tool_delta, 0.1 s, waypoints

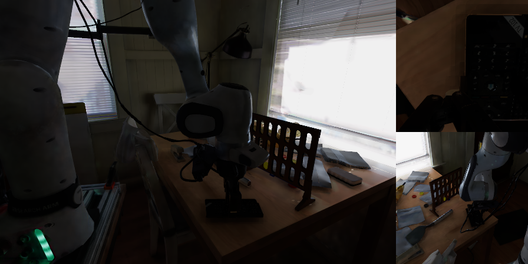R 92 392 495, 2 100 3, -1 -3 100, 54. Camera 422, 0 31 95, 100 0 0

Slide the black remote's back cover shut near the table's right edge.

R505513521503503500460
